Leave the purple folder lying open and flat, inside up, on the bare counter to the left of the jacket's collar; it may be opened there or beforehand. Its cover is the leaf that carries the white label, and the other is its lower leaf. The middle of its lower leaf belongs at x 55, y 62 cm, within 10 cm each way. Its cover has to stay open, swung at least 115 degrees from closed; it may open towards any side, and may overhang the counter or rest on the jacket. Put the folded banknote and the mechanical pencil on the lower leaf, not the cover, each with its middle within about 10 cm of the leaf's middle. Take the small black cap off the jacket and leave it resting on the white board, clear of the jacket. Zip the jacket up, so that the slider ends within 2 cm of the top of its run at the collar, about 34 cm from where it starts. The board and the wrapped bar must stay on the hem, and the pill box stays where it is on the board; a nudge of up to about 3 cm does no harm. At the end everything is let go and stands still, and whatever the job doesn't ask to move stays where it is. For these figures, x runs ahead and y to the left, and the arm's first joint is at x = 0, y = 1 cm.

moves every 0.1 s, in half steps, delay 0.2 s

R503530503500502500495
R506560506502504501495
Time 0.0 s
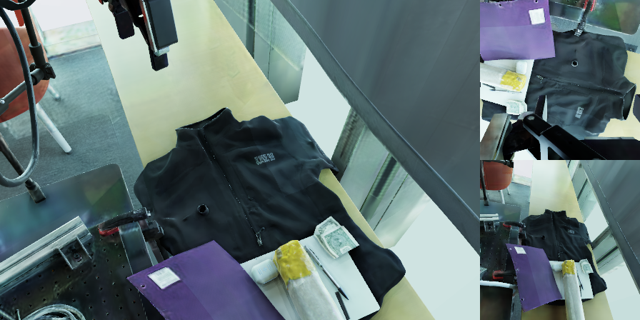C554 R469588355498600491438506579088e378507284

R510586507503508499500
R508574507503508499500
R508576509503510499495
R510578509503510499495
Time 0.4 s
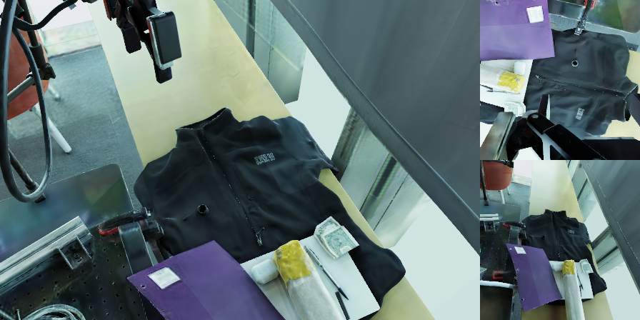C554 R469595356498600492439505579083e380507285

R509586511503510497500
R508568509503508499500
R508572509503510499500
R510576509503510499500
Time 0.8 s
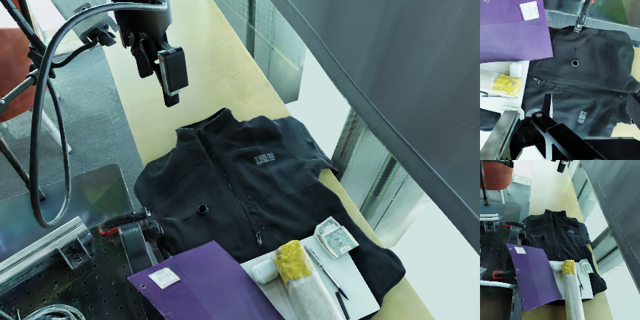C554 R471605357498600493441505581078e383507287

R511586512503512497500
R508568509503510499500
R508572509501510498491
R512576508501510498491
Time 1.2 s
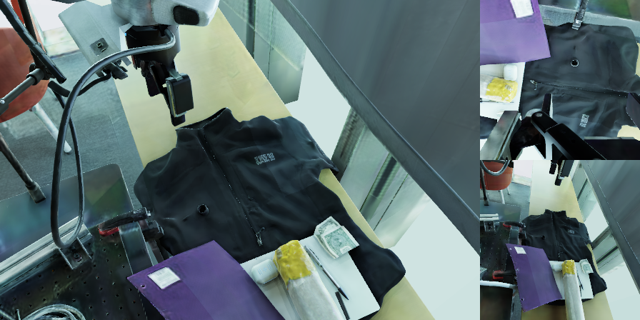C554 R472618358498600494444504583078e388507290

R514586509503510497493
R513568506501508496500
R513574504501508496495
R515576505501510496495
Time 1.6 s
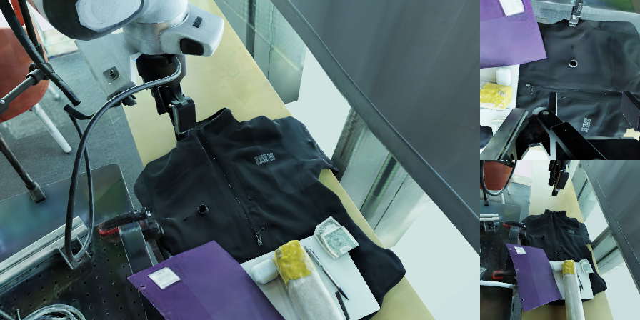C554 R472629359498600496447502585069e393508293

R517588505499510496500
R516570503499508497500
R516574503499508497495
R517578505499508496495
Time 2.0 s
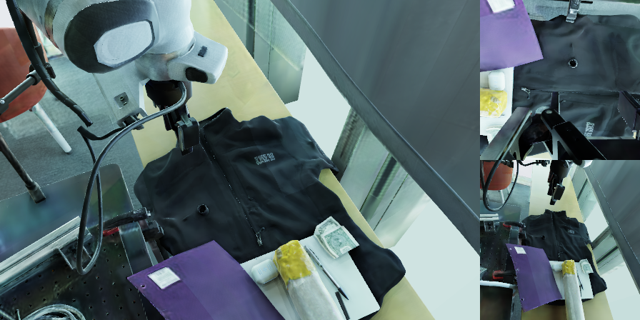C554 R473641360498600497451501587064e400510297

R521588507501508496500
R516570503501508496500
R516574503501508498495
R518578504499508496495
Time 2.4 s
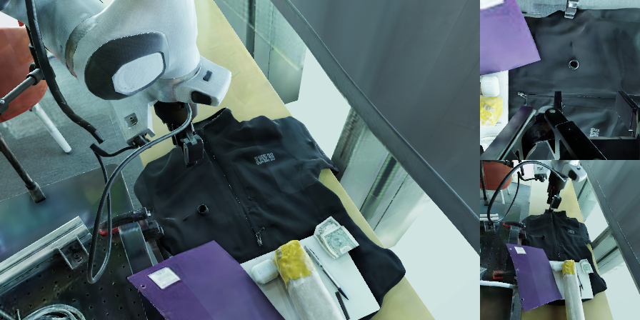C554 R475652362498600498453501588059e407513301

R522588505499510496500
R520570504499508496500
R521576507501508498500
R522578509501508498500
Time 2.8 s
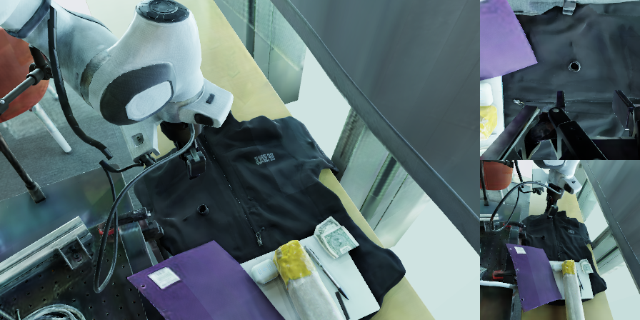C554 R475663362498600499456500590054e415517305

R525588512501508496500
R522570511499506496500
R519578512499504497495
R519582514499504497495
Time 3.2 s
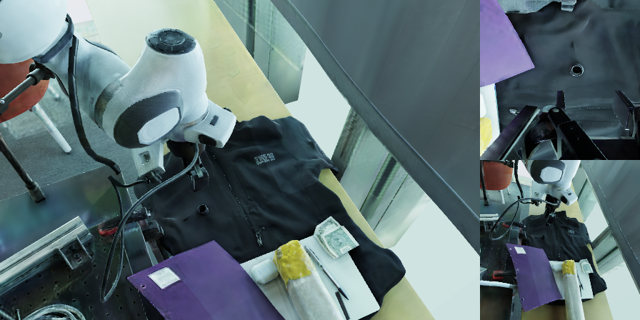C554 R476674362498600500459499591054e422522309

R519586512
R518574510
R516568509
R517558507
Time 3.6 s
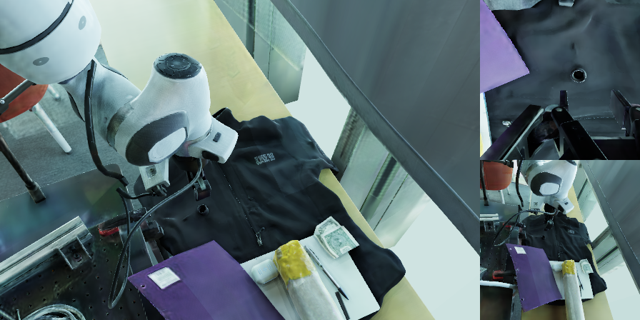C554 R477686363498600500461499592049e429529314

R517550507
R517544507
R515536507
R515530507
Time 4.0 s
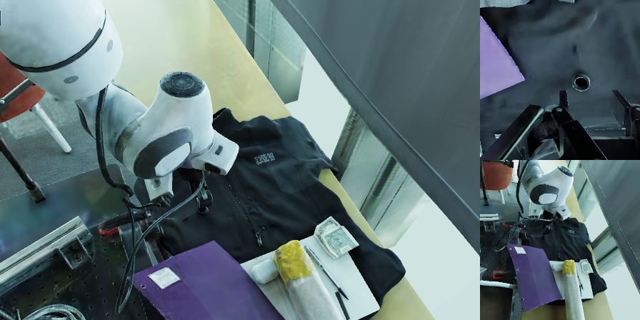C554 R477694363498600500461499592049e433535317

R513526506
R513524504
R513522504
R511522504
